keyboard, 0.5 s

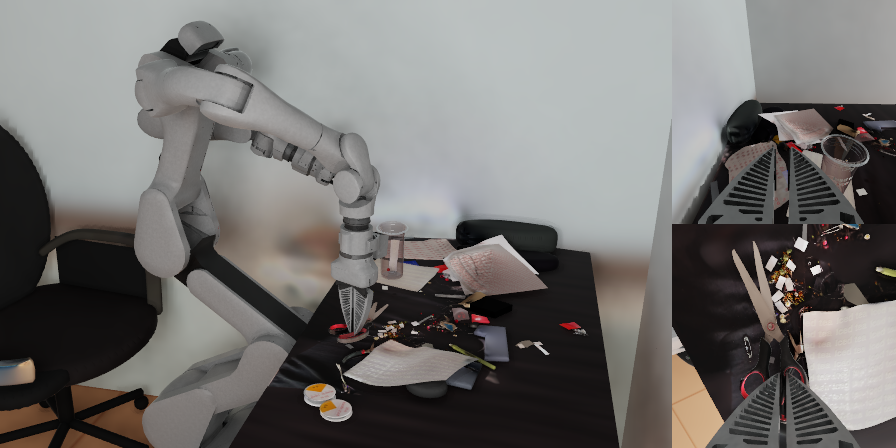R 42 793 1509, -1 100 0, 78 1 -63, 4. L 100 652 2065, 90 40 -20, -21 0 -98, 17. Camera 860, 0 34 94, 100 0 0

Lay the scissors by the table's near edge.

R> a53 f9 s17 q11 x4 L> z2
